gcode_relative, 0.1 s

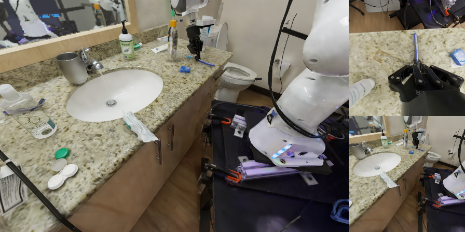R 292 -489 16, -34 26 -90, 51 86 5, 8. Camera 301 339 355, 9 -70 -71, -98 -17 5

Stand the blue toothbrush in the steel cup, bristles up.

G91 G1 X1.0 Y1.1 Z14.1 A0.0 B0.0 C0.0 S0.0
